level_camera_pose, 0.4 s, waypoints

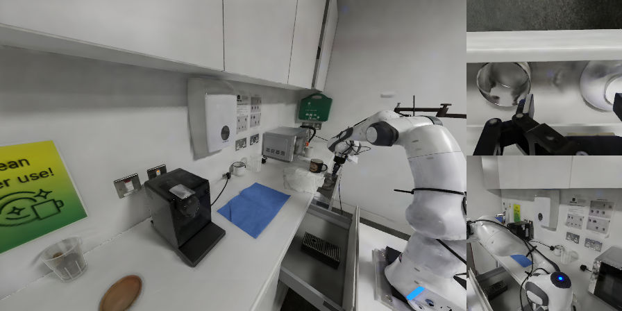R 794 556 1027, -7 100 4, -63 -1 -77, 88. Camera 544, 0 36 93, 100 0 0
R699639507493600504437499423088

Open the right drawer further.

R706652514494600505437500423088
